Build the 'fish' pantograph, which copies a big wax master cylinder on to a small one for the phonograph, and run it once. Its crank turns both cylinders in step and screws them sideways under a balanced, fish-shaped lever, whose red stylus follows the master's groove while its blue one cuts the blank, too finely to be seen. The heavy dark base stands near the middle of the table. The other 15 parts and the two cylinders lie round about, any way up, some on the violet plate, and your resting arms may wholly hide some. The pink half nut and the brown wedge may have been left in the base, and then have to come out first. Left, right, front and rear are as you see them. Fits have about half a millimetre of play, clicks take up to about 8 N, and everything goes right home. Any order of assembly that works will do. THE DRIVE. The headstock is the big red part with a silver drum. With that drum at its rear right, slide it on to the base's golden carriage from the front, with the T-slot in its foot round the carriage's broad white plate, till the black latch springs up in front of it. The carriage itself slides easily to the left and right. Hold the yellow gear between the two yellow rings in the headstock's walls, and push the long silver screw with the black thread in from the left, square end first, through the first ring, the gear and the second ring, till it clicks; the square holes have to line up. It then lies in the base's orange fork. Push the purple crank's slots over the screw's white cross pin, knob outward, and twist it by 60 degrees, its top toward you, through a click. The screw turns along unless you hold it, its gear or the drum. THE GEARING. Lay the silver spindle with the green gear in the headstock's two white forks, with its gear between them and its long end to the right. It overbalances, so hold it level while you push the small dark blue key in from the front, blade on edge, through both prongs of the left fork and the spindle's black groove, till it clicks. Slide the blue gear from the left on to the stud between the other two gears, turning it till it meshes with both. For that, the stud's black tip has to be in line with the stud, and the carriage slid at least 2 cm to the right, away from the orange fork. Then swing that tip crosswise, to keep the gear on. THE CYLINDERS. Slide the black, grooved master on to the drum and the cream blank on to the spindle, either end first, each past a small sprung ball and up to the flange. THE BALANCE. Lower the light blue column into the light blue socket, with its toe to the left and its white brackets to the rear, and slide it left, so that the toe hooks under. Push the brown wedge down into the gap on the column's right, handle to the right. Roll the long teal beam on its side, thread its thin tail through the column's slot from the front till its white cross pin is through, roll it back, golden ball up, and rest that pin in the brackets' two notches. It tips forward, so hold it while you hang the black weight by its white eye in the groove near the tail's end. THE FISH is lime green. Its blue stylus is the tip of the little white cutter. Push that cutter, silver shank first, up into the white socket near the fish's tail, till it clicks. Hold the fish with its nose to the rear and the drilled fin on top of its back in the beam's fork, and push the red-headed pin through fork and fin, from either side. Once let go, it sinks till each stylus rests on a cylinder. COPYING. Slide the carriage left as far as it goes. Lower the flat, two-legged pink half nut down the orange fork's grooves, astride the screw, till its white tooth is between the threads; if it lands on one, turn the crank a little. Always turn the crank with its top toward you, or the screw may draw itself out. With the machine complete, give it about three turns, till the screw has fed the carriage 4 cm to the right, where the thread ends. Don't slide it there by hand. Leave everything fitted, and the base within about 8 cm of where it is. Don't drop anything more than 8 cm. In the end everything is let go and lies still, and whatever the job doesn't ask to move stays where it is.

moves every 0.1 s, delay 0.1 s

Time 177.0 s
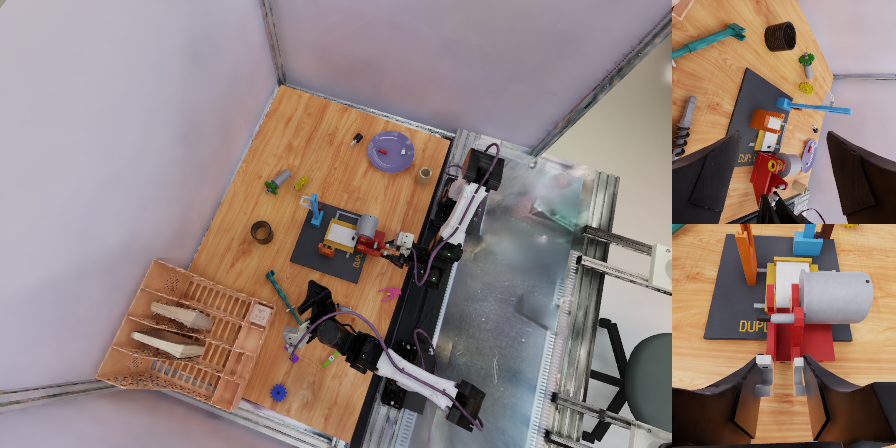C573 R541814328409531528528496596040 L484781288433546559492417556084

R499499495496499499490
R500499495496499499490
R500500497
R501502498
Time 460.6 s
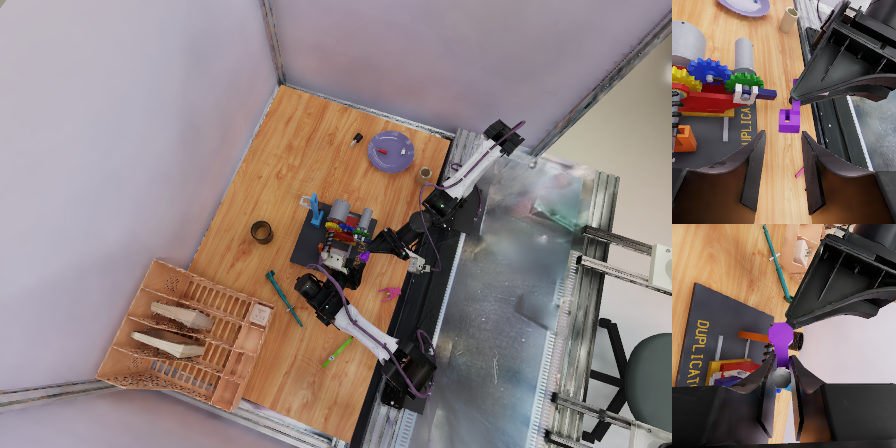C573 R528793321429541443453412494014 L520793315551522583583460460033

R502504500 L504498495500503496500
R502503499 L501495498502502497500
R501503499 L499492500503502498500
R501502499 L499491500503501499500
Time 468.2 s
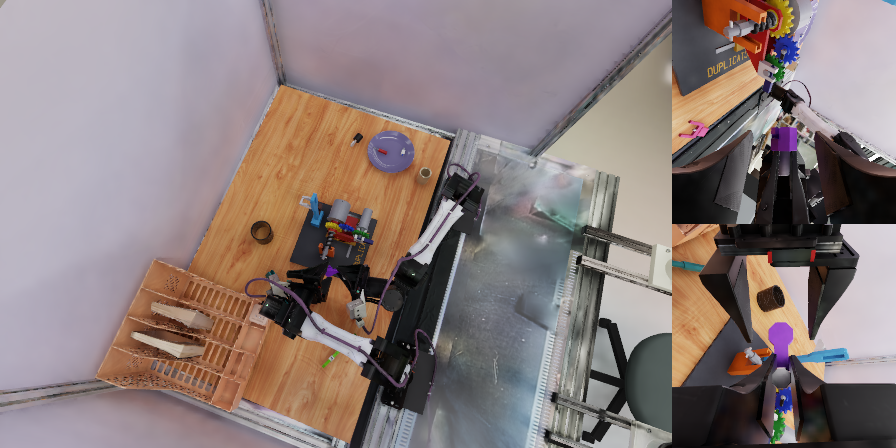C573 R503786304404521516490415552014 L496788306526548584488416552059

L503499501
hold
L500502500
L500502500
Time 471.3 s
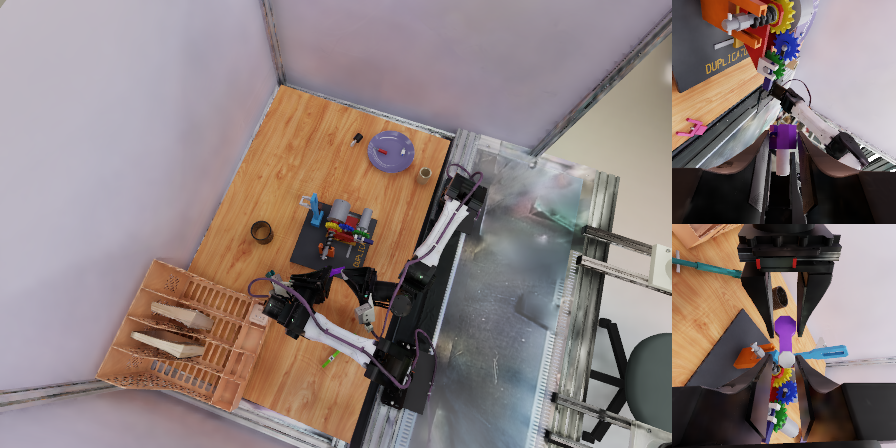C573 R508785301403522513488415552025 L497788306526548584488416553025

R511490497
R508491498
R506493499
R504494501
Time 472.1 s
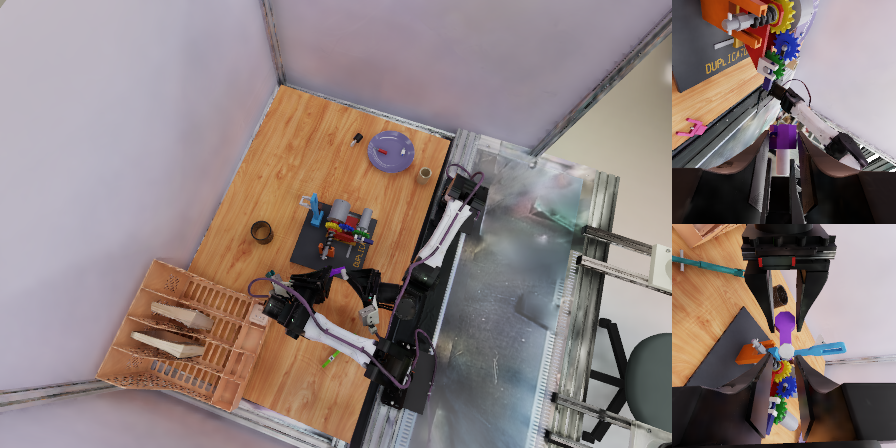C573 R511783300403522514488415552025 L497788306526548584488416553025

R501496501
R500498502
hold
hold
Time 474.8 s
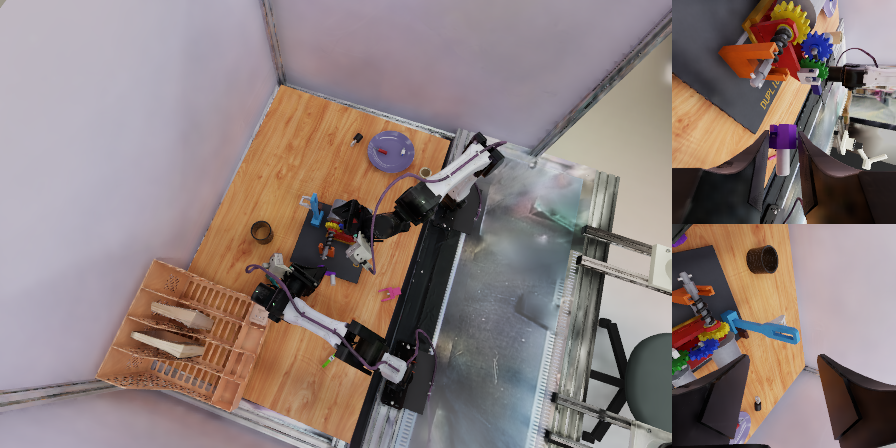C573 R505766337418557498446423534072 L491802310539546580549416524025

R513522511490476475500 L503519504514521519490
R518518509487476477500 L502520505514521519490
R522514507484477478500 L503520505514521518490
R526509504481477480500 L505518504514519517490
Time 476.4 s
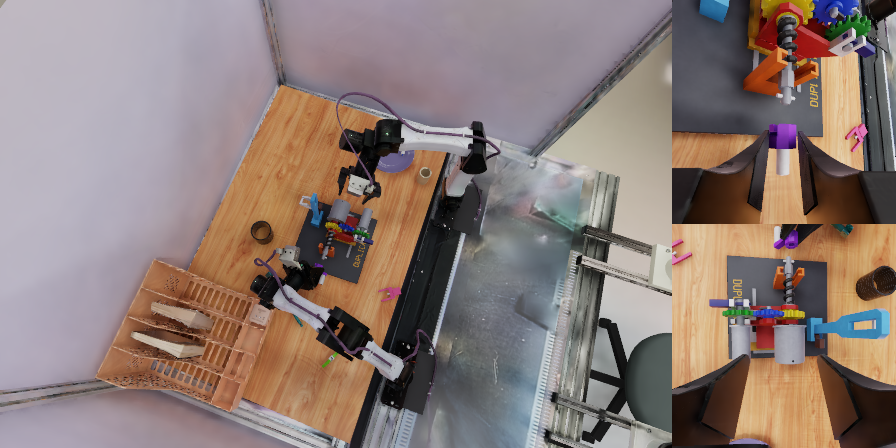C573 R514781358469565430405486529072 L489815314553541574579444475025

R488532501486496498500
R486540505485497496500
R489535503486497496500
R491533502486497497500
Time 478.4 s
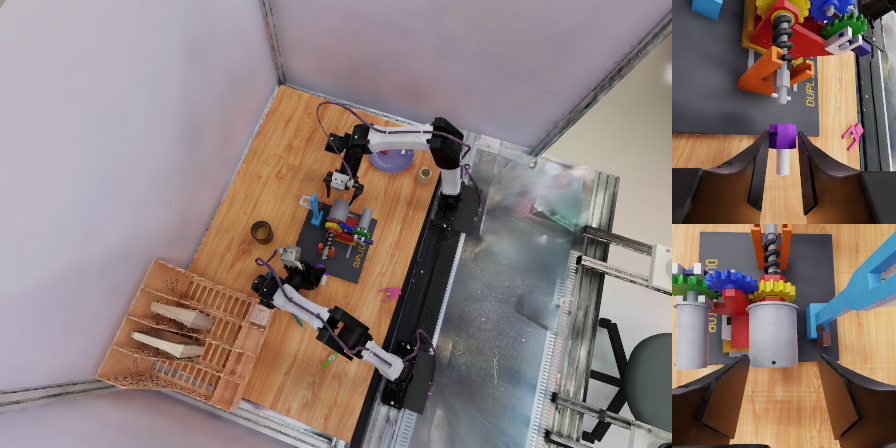C573 R505806367472557422405495531072 L490815314554541574578442475025

R506504493489499498500
R506504493490499497500
R504502494492499499500
R502498494494499500500
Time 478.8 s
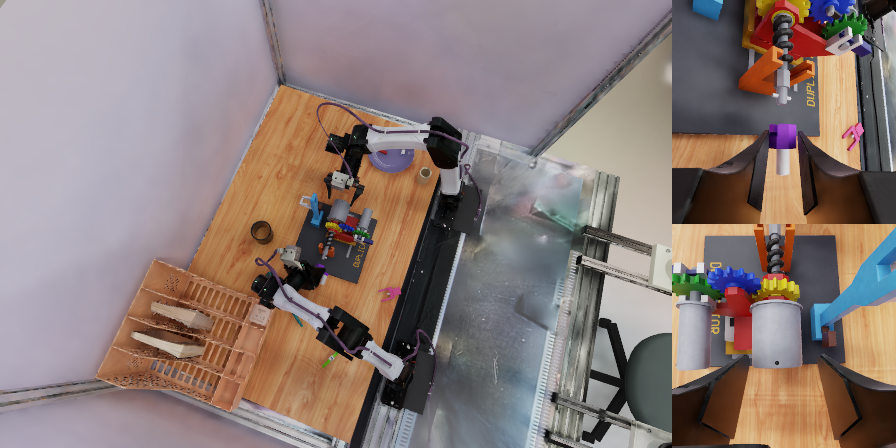C573 R506808366473553420405498531072 L490815314554541574578443475025

R502497495496499500500
R500496497
R500498499
hold
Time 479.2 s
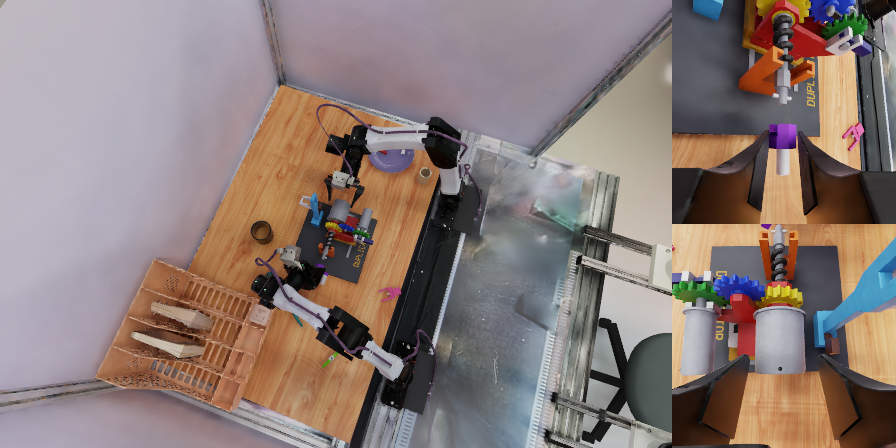C573 R507807365474549417405499530072 L490815314554541574578443475025

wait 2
R498508497
R496514494
R496515493
R496518492
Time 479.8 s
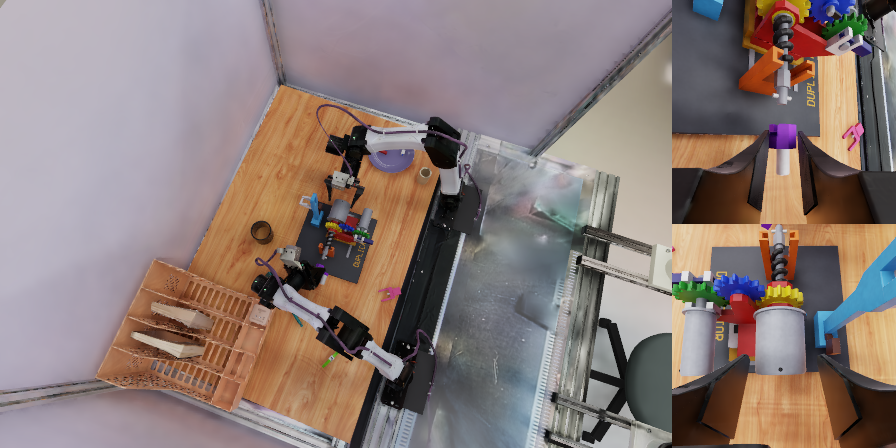C573 R507809365474549417405500530072 L490815314554541574578443475025

R495516491
R495515490
R496512491
R496511493
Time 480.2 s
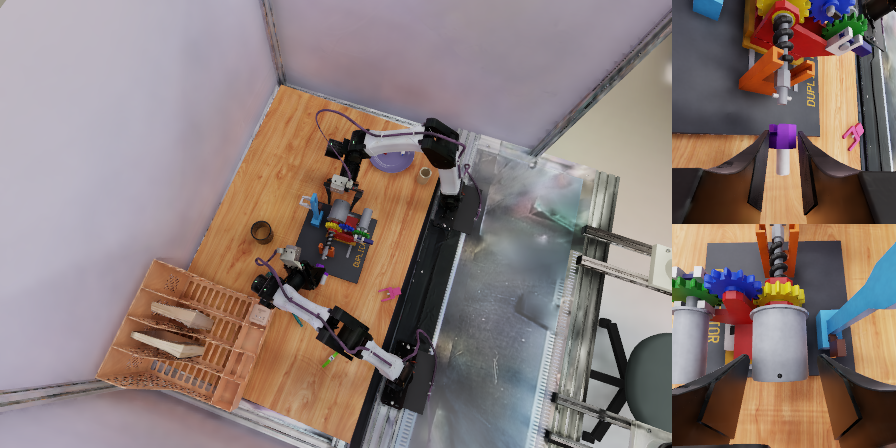C573 R506812363473549417405500530072 L490815314554541574578443475025

R496511493
R497512492
R497514491
R497512492
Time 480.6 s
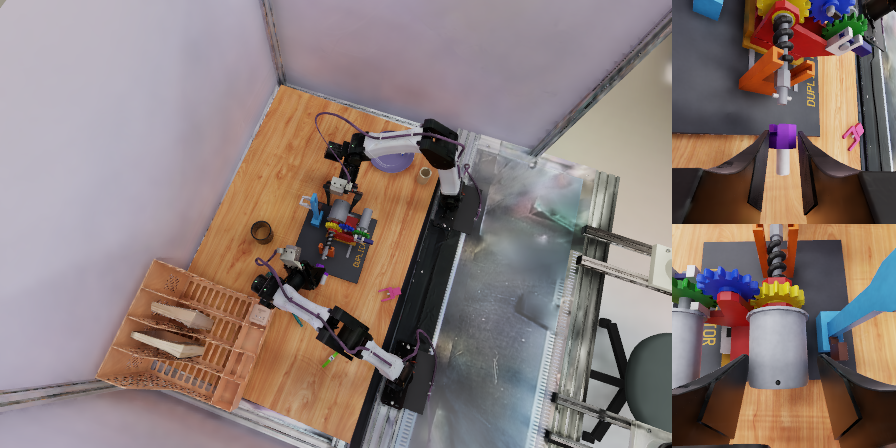C573 R505814362473548417405500531072 L490815314554541574578443475025

R497509494
R498507496
R499505496
R500505496
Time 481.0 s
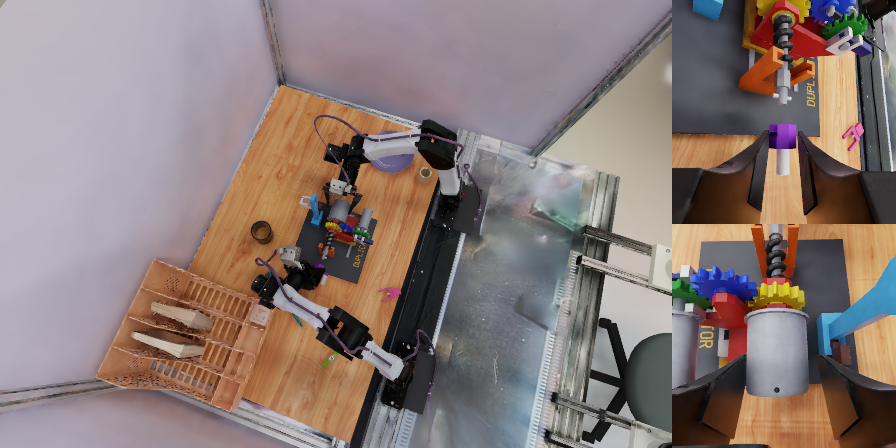C573 R505816361473548417405500531072 L490815314554541574578443475025

R500505496
R500505497
R499503499
R499503501
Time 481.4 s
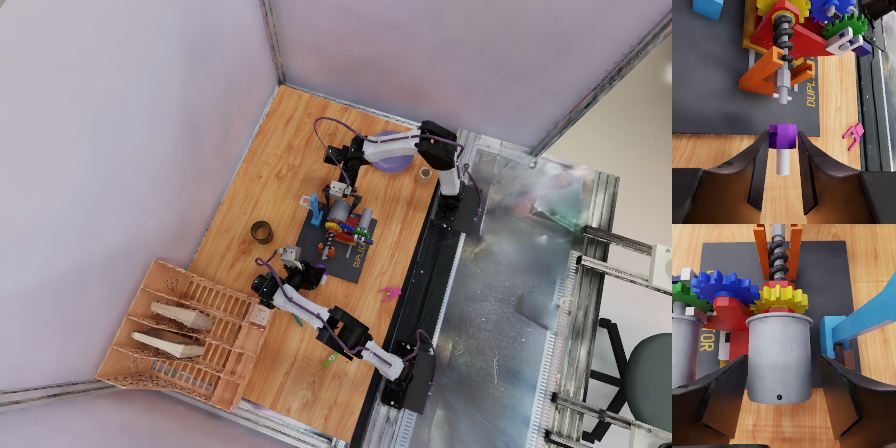C573 R505816360474548416405500530072 L490815314554541574578443475025

R499502502
R500502502
hold
hold
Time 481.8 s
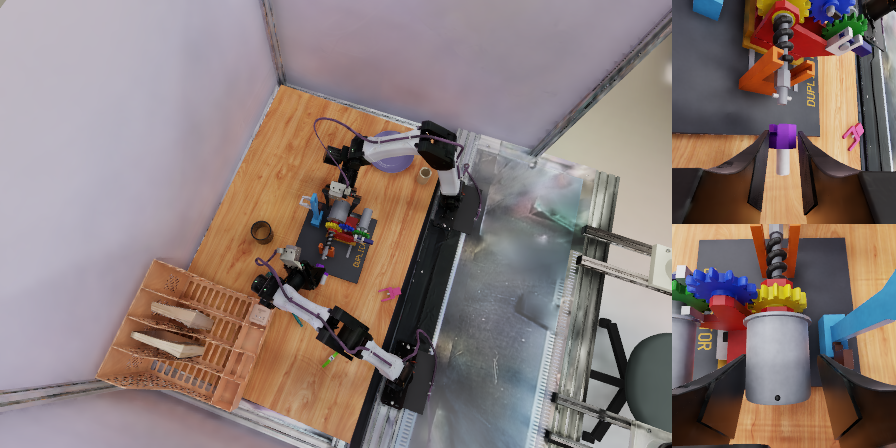C573 R505817360473549417405500530072 L490815314554541574578443475025

hold
R501500500499501500460
R501500500499500500460
R500499500499500501460
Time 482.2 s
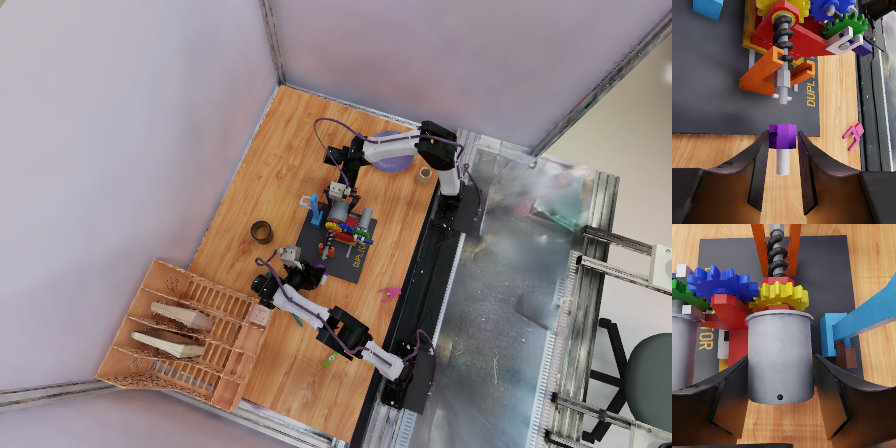C573 R505817360474549417405501531061 L490815314554541574578443475025

R498499501500500502460
R498499501500500502460
R498499501500500502460
R498499501
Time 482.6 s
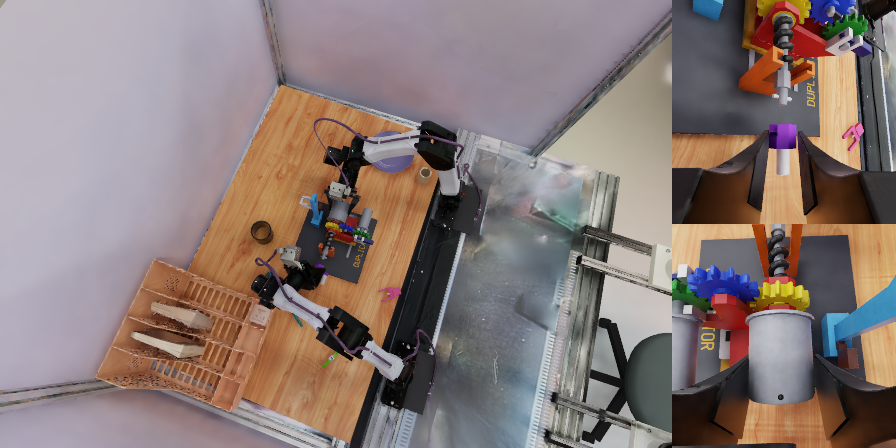C573 R505817360474549417405501531060 L490815314554541574578443475025

R498499501
R498499500
R498499500
R498499500
R498499501
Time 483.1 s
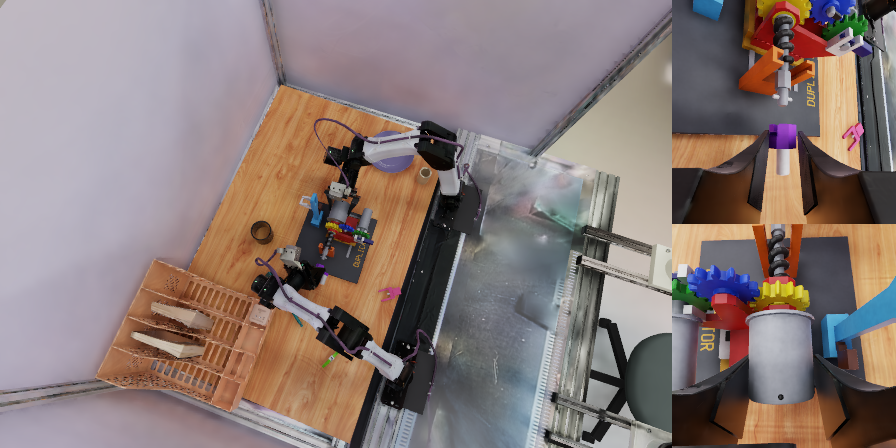C573 R505817360474549417405501531060 L490815314554541574578443475025

R498499501
R498499501
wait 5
R499499500502500506490
R499499500504500510490
R499499500505500514490
R499499501506501515490
R499499502506501516490
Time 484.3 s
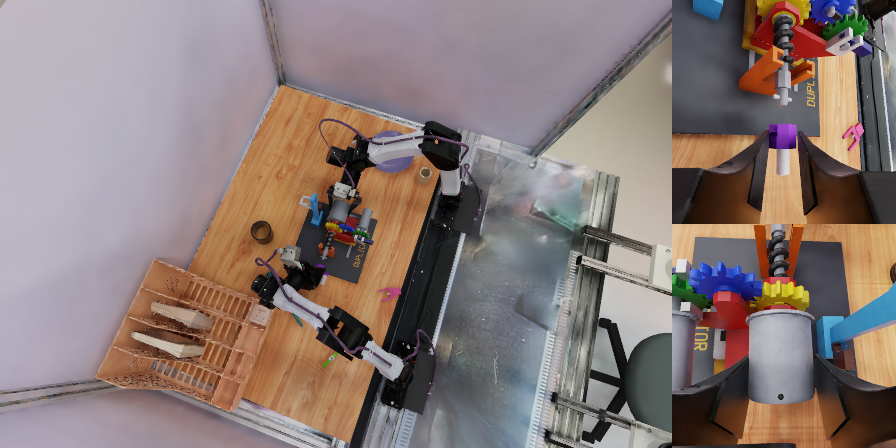C573 R505817360469548418405491531060 L490815314554541574578443475025

R499499502507501516490
R499499502507501515490
R499499501507501514490
R499499501507502515490
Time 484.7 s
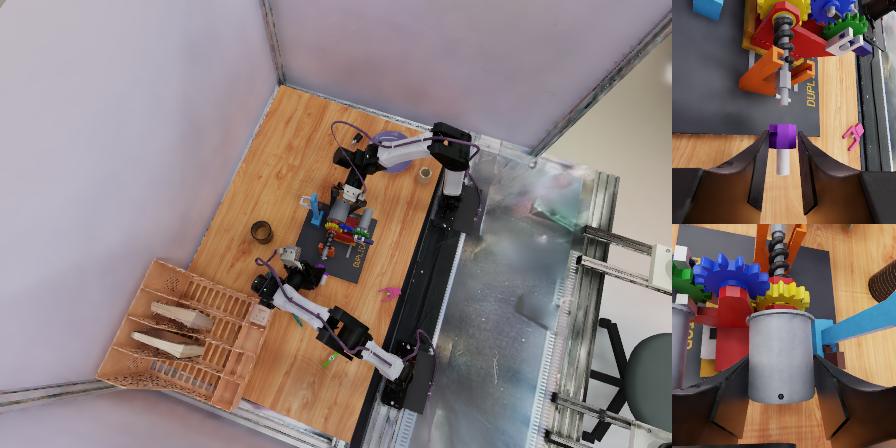C573 R505817360461546420408473530060 L490815314554541574578443475025

R499499502507502515490
R499499502505502510490
R499499502503501505490
hold
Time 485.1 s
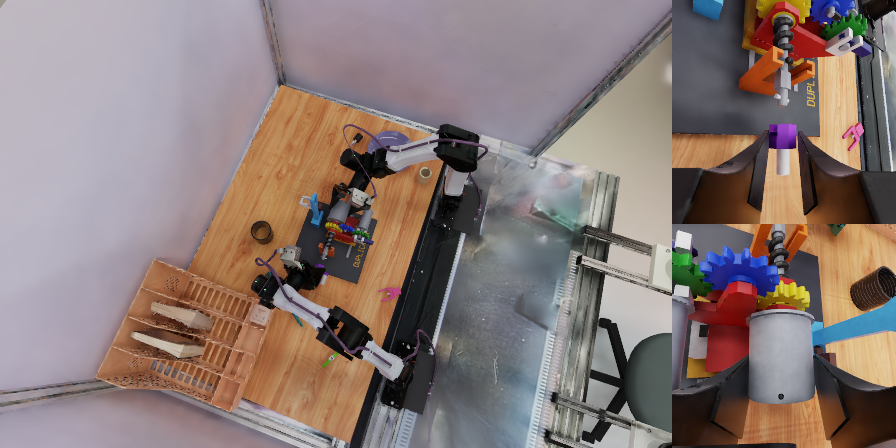C573 R505817360454544423413459528060 L490815314554541574578443475025

hold
hold
hold
hold
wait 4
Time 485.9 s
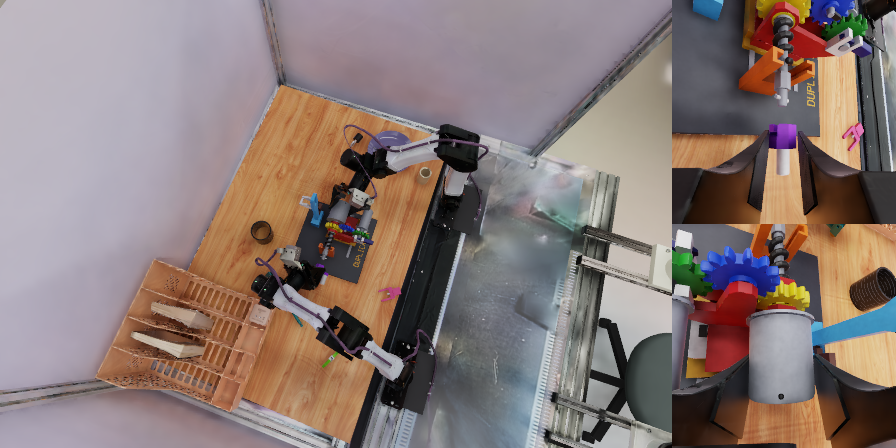C573 R505817360454544423414458528060 L490815314554541574578443475025

L502501502500500499490
L503502505500500498490
L504503507500500497490
L504503508500500497490
L504502508
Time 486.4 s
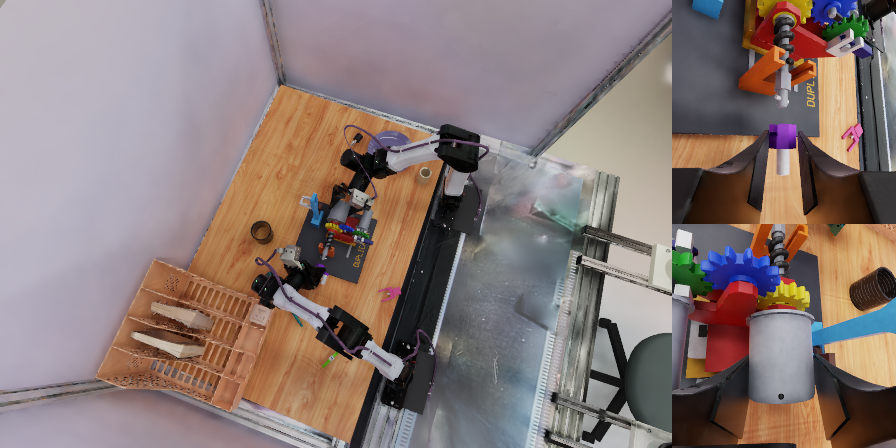C573 R505817360454544423414458528060 L490816315554541574577441476025

L503500508
L502499508
L503499509
L503499508
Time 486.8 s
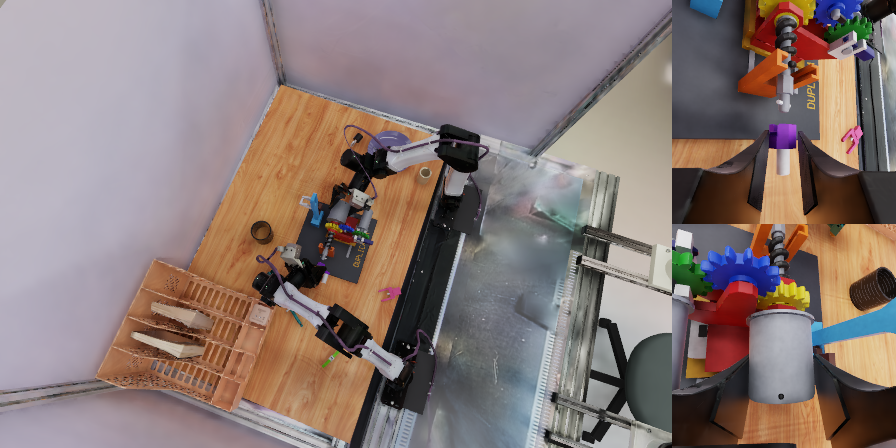C573 R505817360454544423414458528060 L491817316554541573577440477025

L503499506
L503499504
L502499503
L503499503
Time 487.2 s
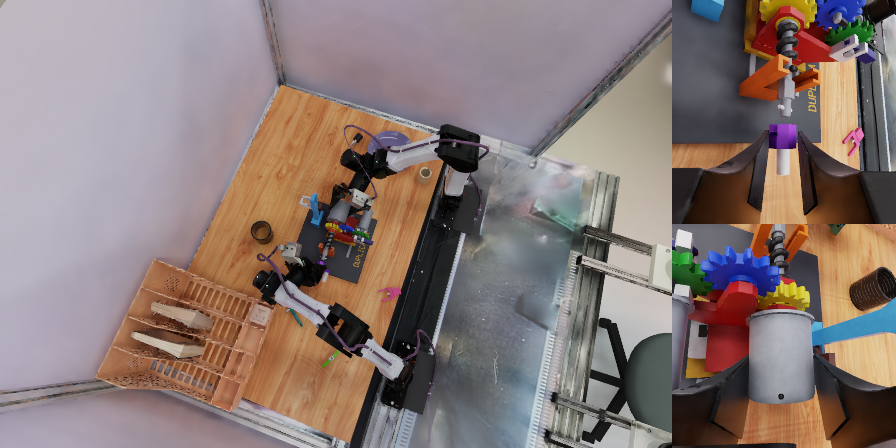C573 R505817360454544423414458528060 L491817317554541573577441477025

L503498503
L503498503
L503498502
L503499501
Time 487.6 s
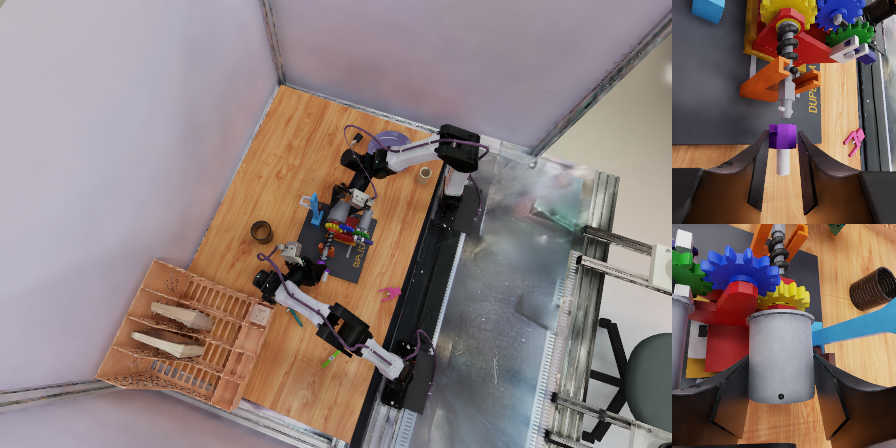C573 R505817360454544423414458528060 L491817317554541573577441476025

L502499500
hold
hold
hold
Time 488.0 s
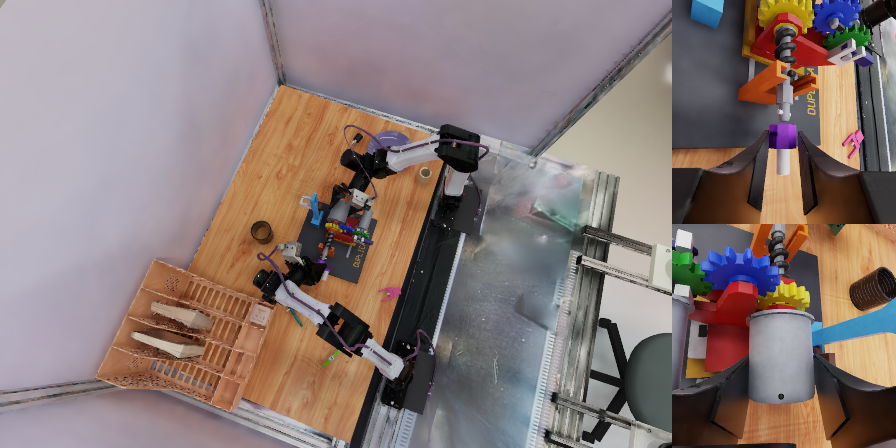C573 R505817360454544423414458528060 L491817318554540574577441475025

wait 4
L500500501
L501500502
L501500502
L501500503501501500490
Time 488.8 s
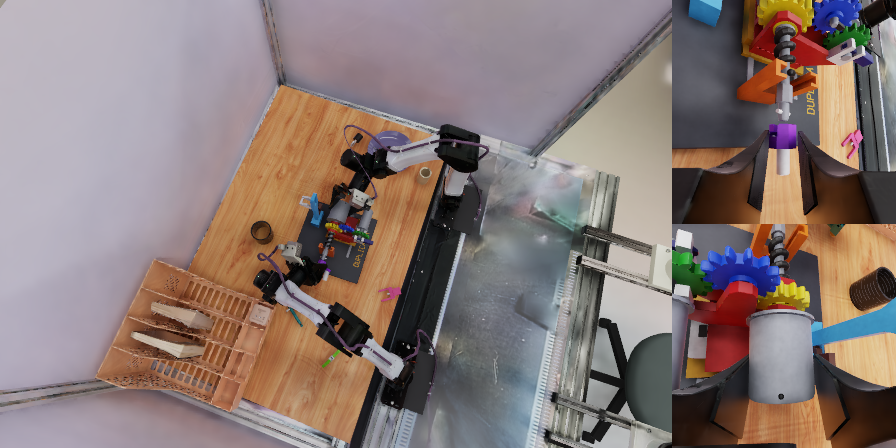C573 R505817360454544423414458528060 L492817318555540574576440476025

L500499503
L499499502
L499499502
L499499502
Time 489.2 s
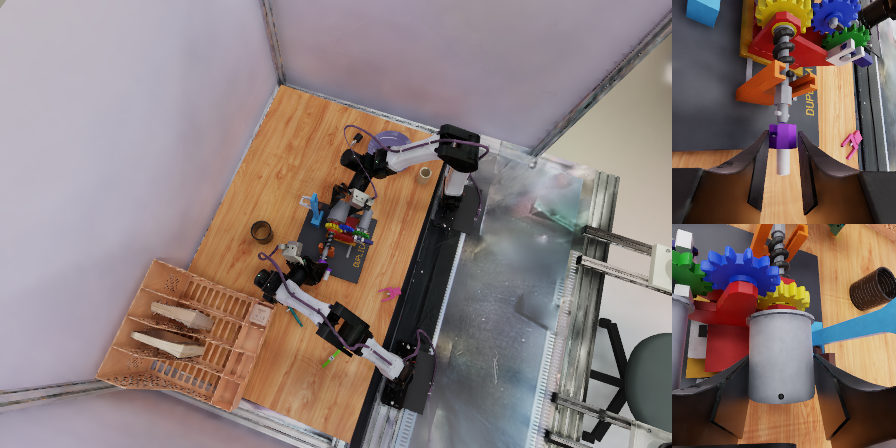C573 R505817360454544423414458528060 L492817318555539574576440475025

L499499502
L499499502
L499499502
L499499501
L498498501
L499499500
L499499500
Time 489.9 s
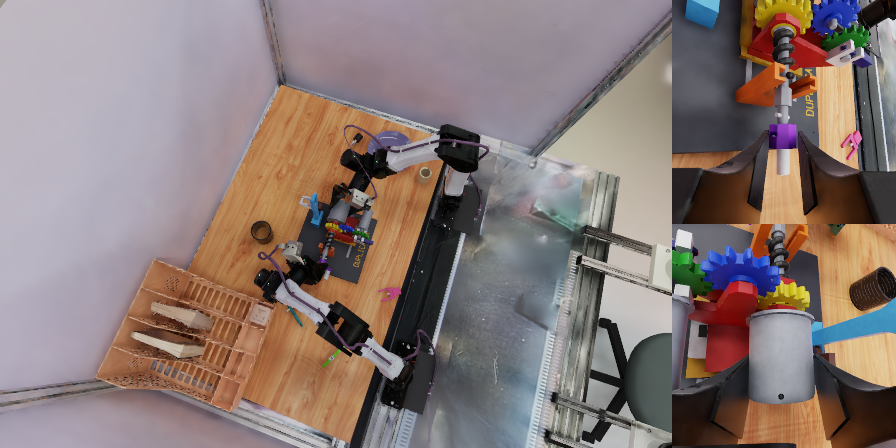C573 R505817360454544423414458528060 L492817319555539574576440475025

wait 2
L500500501
L500500502
L500500503
L501500504
L500500503
L500500503
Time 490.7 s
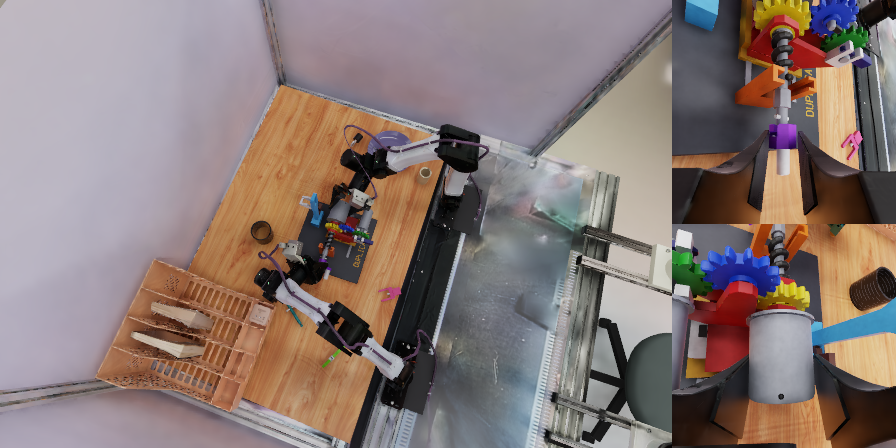C573 R505817360454544423414458528060 L492817319556539573576440474025

L499500503
L499500502
L499500502
L499500502
hold
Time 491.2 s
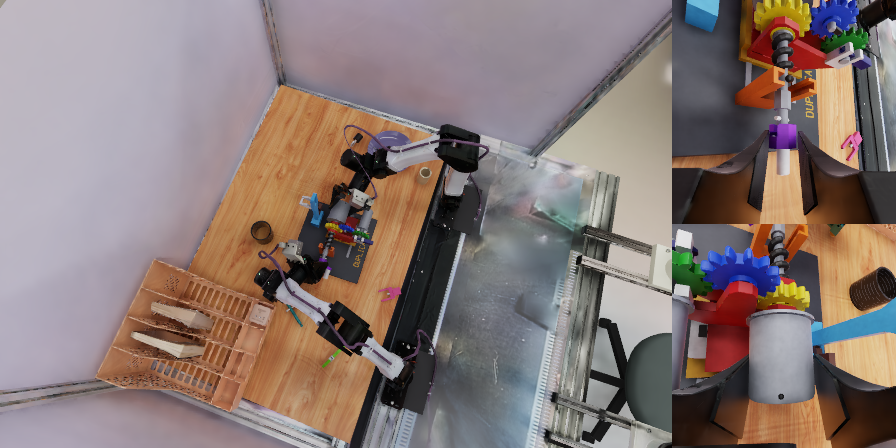C573 R505817360454544423414458528060 L492817319555539574576440474025

hold
hold
hold
L502499503501500505490
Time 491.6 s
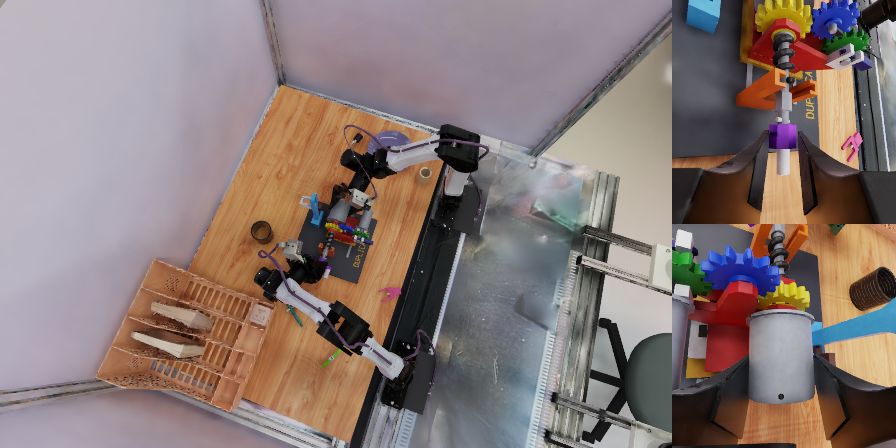C573 R505817360454544423414458528060 L492817320555539574576440475025

L503498506503500508490
L505498508503500508490
L506498507503500508490
L504499505501500506490
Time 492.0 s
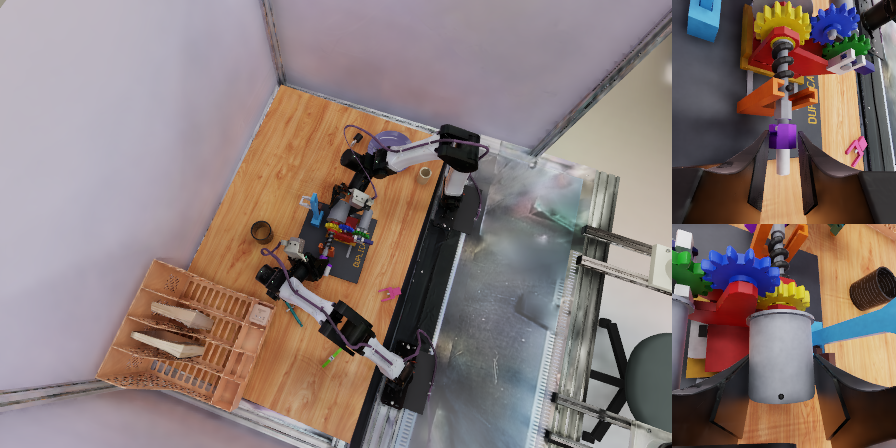C573 R505817360454545423414458528060 L493817322554538575578443473025

L503500501499500502490
L502500500498500499490
L502500501497501495490
L501499502496501492490
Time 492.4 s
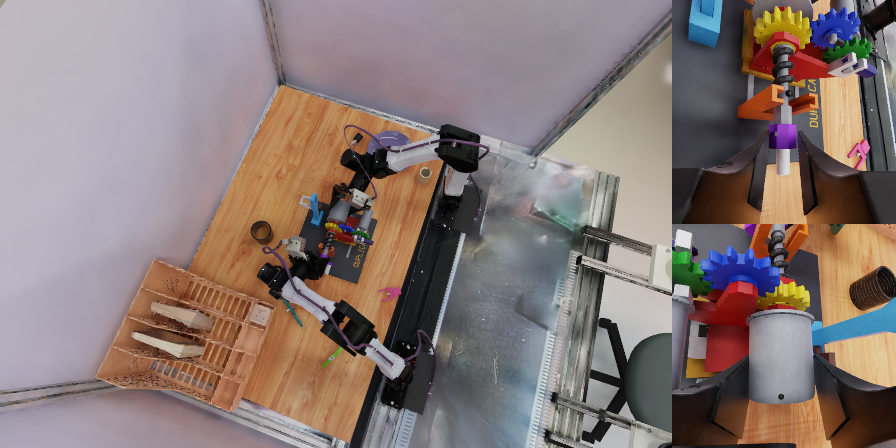C573 R505817360454545424414458528060 L493817323553538575578444473025

L500499502496501490490
L501498501497501491490
L502498501501501498490
L503499500504501505490
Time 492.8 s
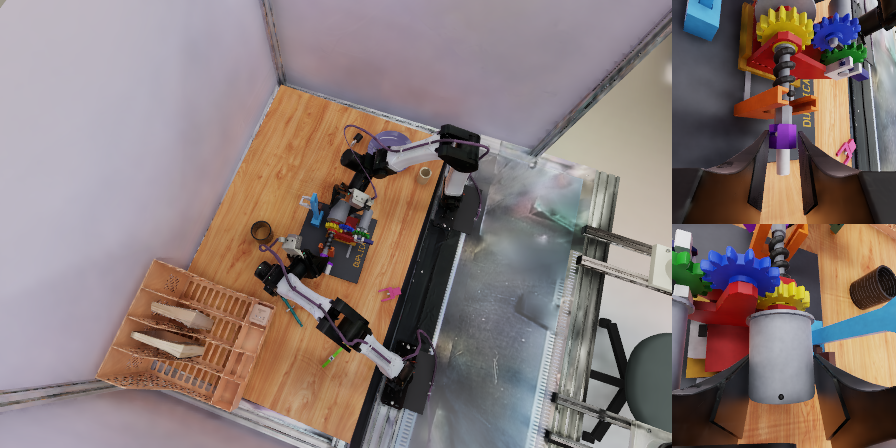C573 R505817360454545424414458528060 L493816323557538573573436477025

L503499500505501506490
L503499500505501506490
L502498501503501505490
L502498501503501504490
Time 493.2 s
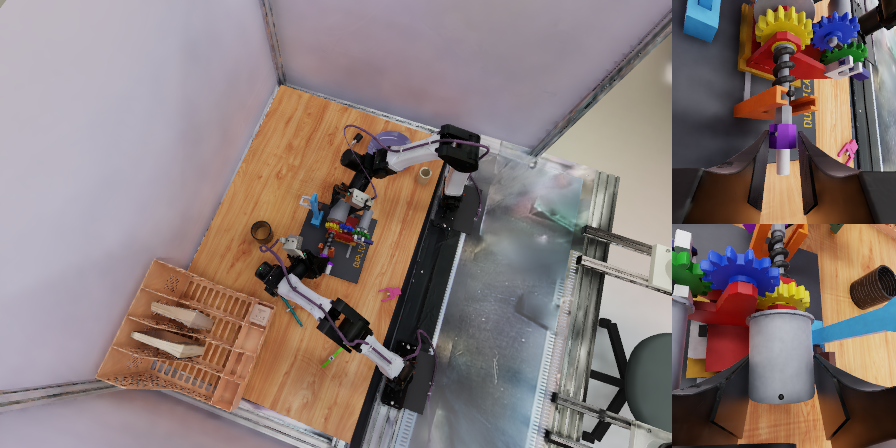C573 R505817360454545424414458528060 L493817323556538574574437476025

L502498500503501504490
L502498500503501504490
L502498501502501503490
L502498501
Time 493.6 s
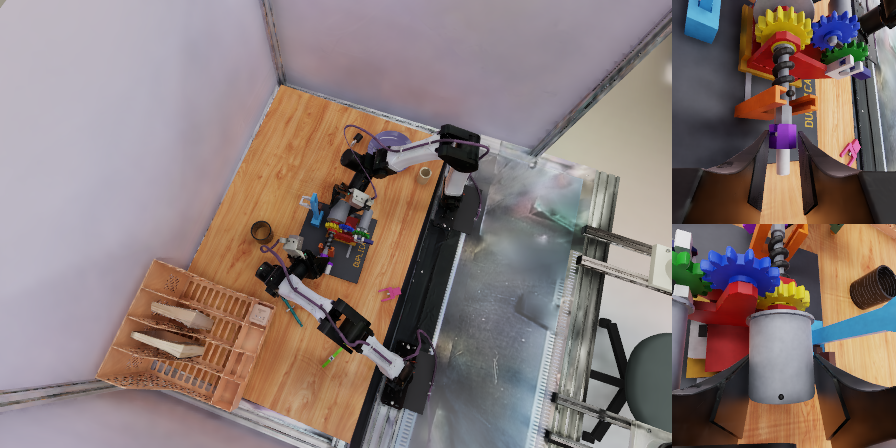C573 R505817360454545424414458528060 L493817323556538574575439475025

L502498500
L502498500
L502498500
L502498500
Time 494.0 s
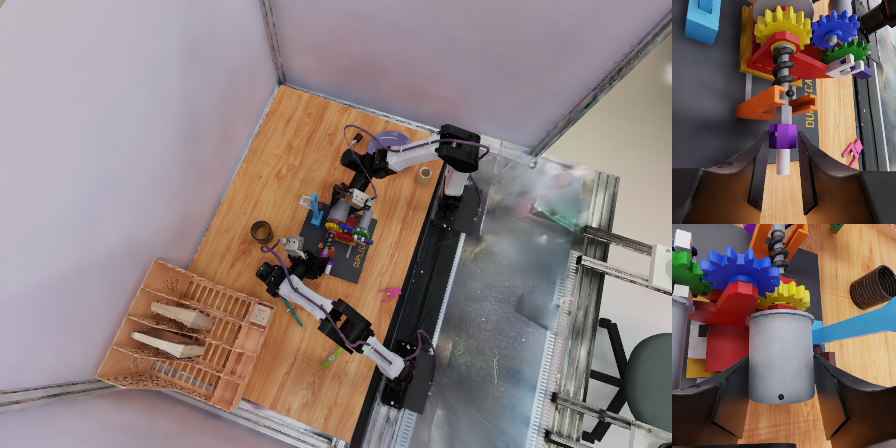C573 R505817360454545424414458528060 L493817323555538574576440474025

L502498501
L502499500
L502499500
L501499500501500505490
L501499500503500509490
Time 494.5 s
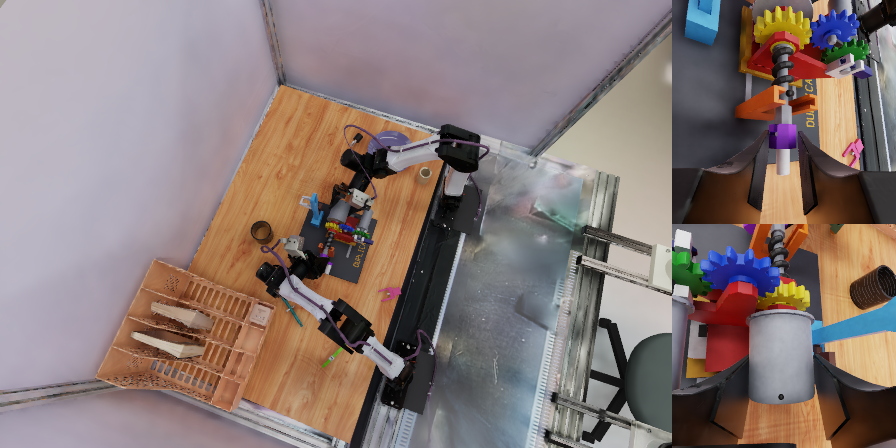C573 R505817360454545424414458528060 L493817323555538574576441474025

L501500501504500513490
L499500501504499514490
L499501501504499513490
L498501502503499513490
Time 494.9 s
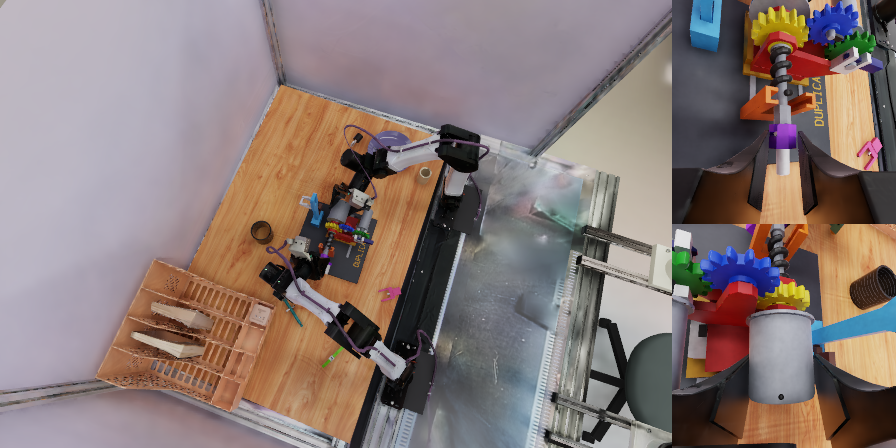C573 R505817360454545424414458528060 L493816323550541576584454470025

L498501502503498512490
L499501501503498512490
L499501501504498512490
L499501501504498512490
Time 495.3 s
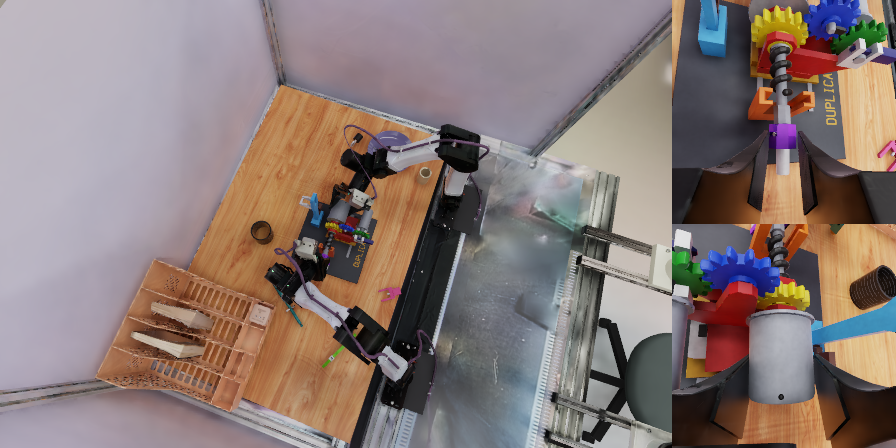C573 R505817360454545424414458528060 L494816323543545578590469468025

L499501501504498511490
L499501501504498511490
L499501501503498511490
L499501502504498512490
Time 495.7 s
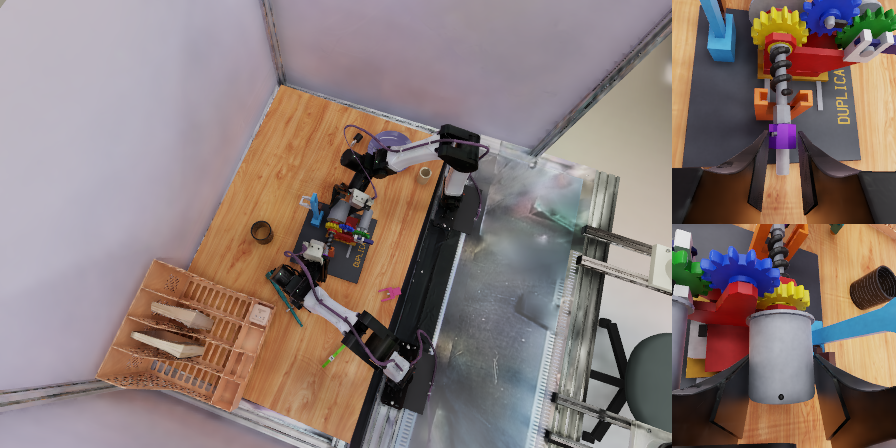C573 R505817360454545424414458528060 L494816323536547581593485467025

L499501502504498512490
L499501502504498512490
L499501502505498512490
L499501502505499512490
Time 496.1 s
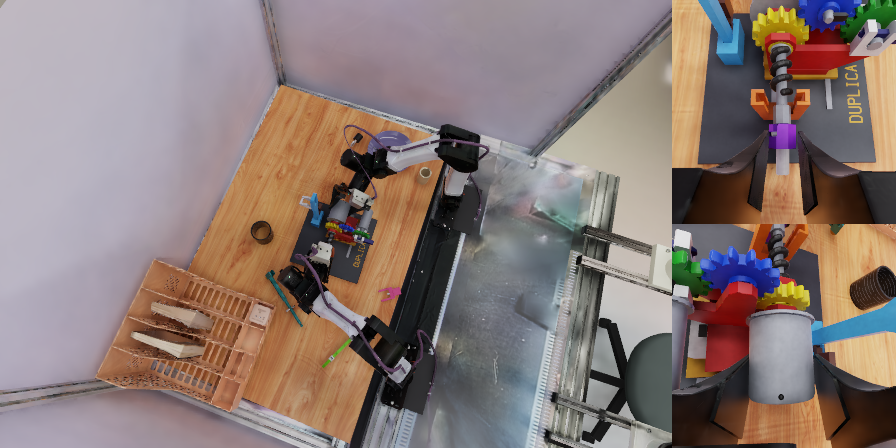C573 R505817360454545424414458528060 L494816323528548583595500468025

L498501502505499513490
L498501502505499513490
L498501502505499513490
L498501502505499514490
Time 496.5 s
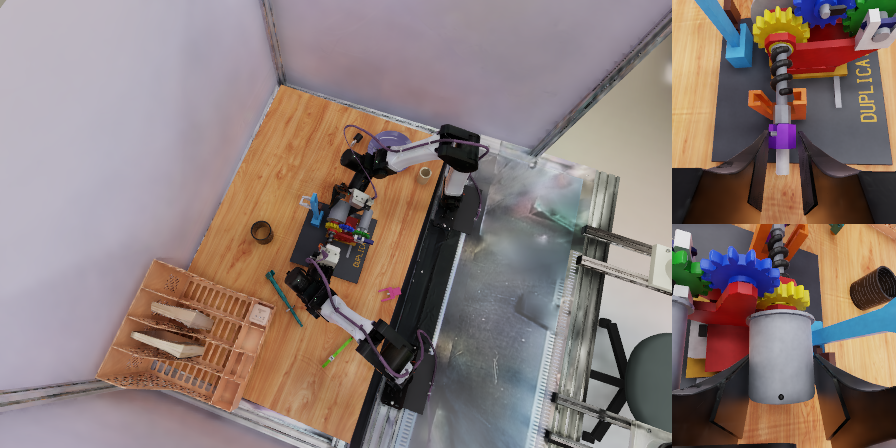C573 R505817360454545424414458528060 L494816323521548585594515469025

L498501502505499514490
L498501502506499514490
L498501502506499514490
L498501502506500513490
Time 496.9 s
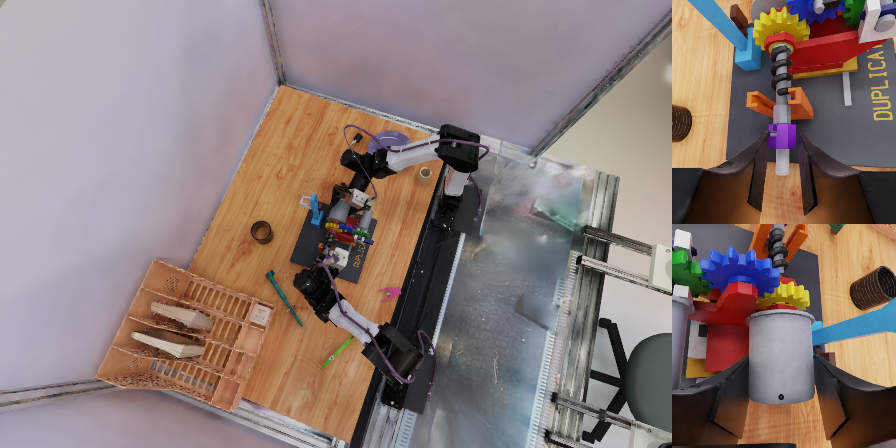C573 R505817360454545424414458528060 L494816322513546588591530470025

L498501502506500513490
L498501502506499513490
L498501502506499514490
L498501502506499514490
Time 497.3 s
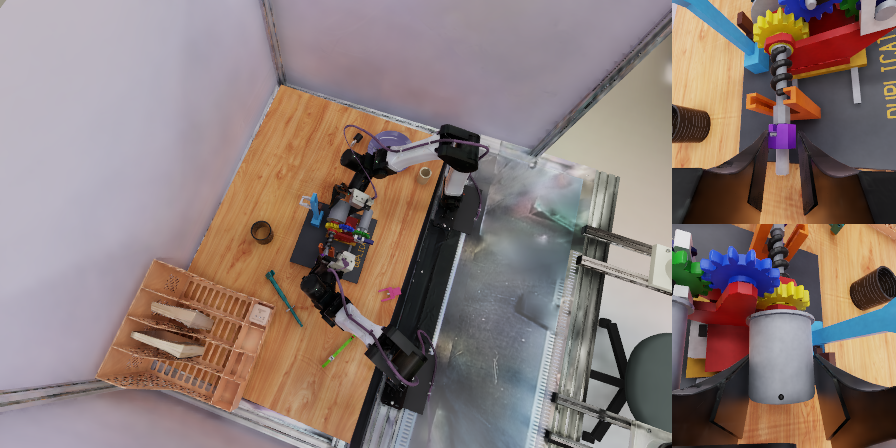C573 R505817360454545424414458528060 L494817323507542590585545472025

L498501502504500510490
L498501502502500506490
L498501502501500503490
L498501502
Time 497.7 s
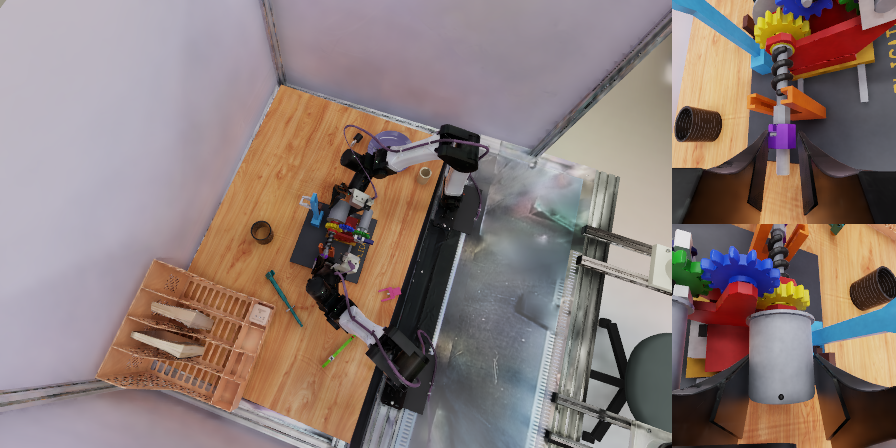C573 R505817360454545423414458527060 L494817323503540592581552474025

L498500502
L498501502
L498500502
L498500502
L498500502
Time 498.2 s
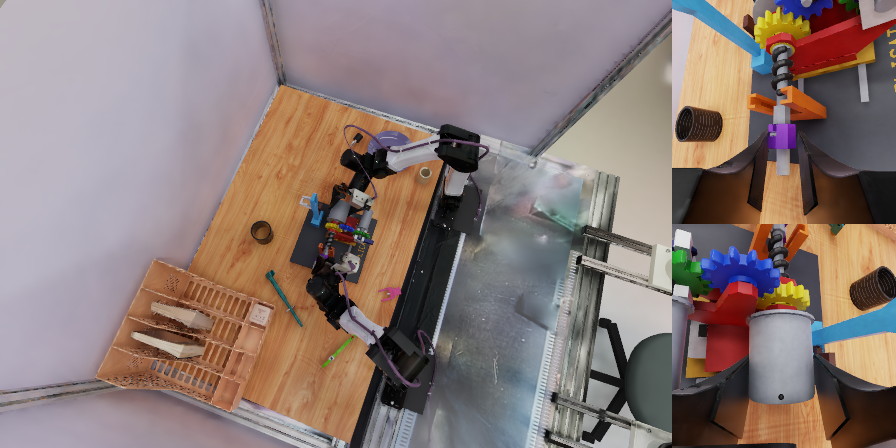C573 R505817360454545423414458527060 L494817323503540592581553475025

L498500502
L498500502
L498500502
L498500502
L498500502
L498500502
L499500501500500498490
L499500501499500495490
L499500501499500495490
L499500501499500496490
L499499501499500496514
L499500501499500496512
L499499501499500496511
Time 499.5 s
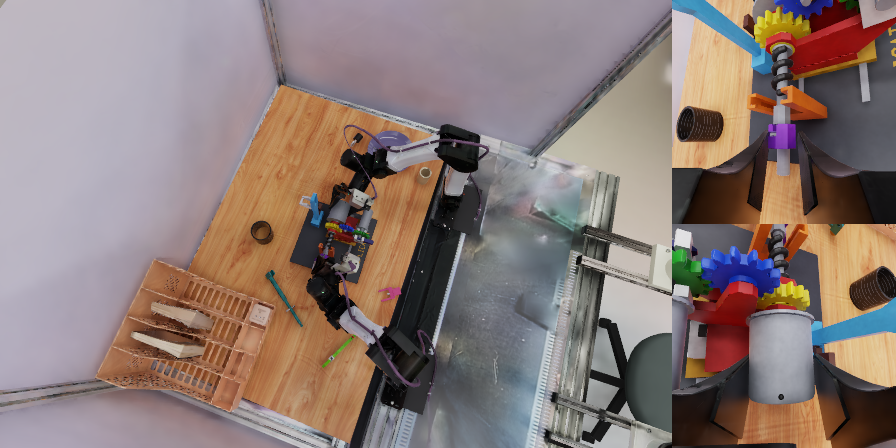C573 R505817360454545424414458528060 L494817323503540592580554474030

L496501497498498496500
L493504493497496496500
L494505492497496496500
L496498488497497497500
